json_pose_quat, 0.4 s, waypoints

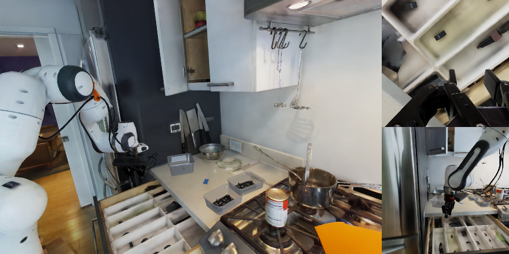R 531 282 55, 4 4 -100, -50 87 2, 42. Camera 6 -579 580, 75 62 -25, 62 -78 -9
{"arm": {"position": [0.531, 0.282, 0.055], "rotation": [0.025, -0.257, 0.966, 0.016], "gripper": 0.042}}

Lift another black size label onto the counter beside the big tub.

{"arm": {"position": [0.423, 0.292, -0.031], "rotation": [0.000, -0.255, 0.967, 0.002]}}
